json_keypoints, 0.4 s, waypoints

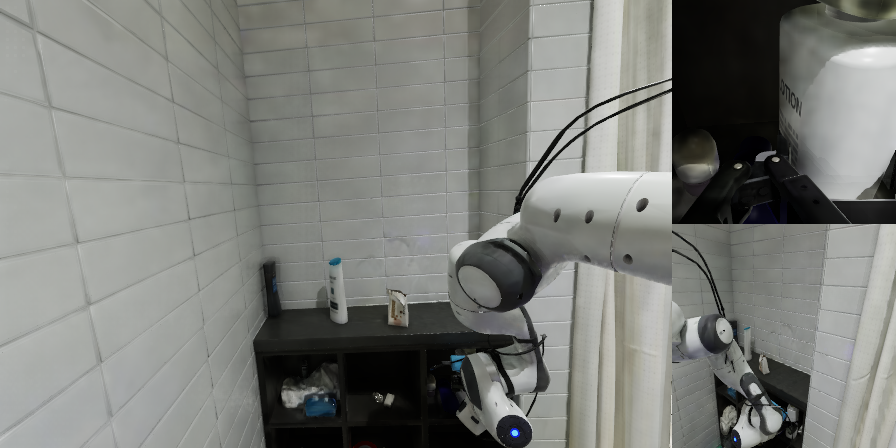R 627 -292 103, 75 -57 -33, -60 -80 1, 61. Camera 80 420 740, 89 -44 -13, -45 -89 -7
{"arm": {"points": [536.7, -224.2, 142.9, 651.3, -259.9, 102.6, 603.1, -324.5, 103.2]}}

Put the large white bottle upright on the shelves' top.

{"arm": {"points": [443.3, -166.3, 162.2, 544.3, -221.1, 122.3, 519.1, -252.7, 122.3]}}
